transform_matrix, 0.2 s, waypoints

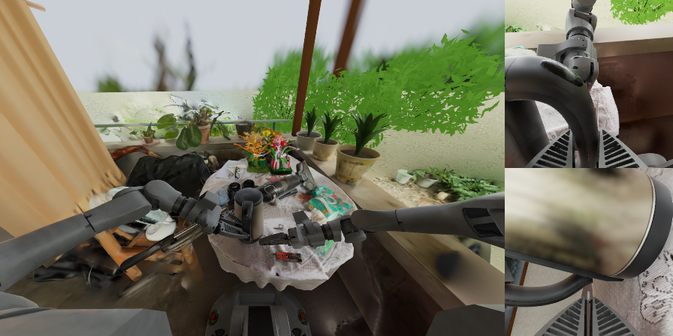R 244 -16 62, 6 94 -33, 25 -34 -91, 4. L 229 53 153, -5 -86 -50, -100 6 0, 25. Base. Camera -115 26 625, 87 0 -50, 0 -100 0
right matrix: 0.965 0.254 0.058 0.244 0.032 -0.335 0.942 -0.016 0.258 -0.907 -0.332 0.062; gripper: 0.004
left matrix: -0.031 -0.998 -0.051 0.229 -0.499 0.060 -0.864 0.053 0.866 -0.001 -0.500 0.153; gripper: 0.025
base: 0.000 0.000 0.000

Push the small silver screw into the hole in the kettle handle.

right matrix: 0.998 0.033 0.054 0.231 -0.043 -0.270 0.962 0.003 0.047 -0.962 -0.268 0.055; gripper: 0.000
left matrix: -0.031 -0.998 -0.052 0.229 -0.497 0.061 -0.865 0.052 0.867 -0.001 -0.498 0.153; gripper: 0.017
base: 0.000 0.000 -0.001
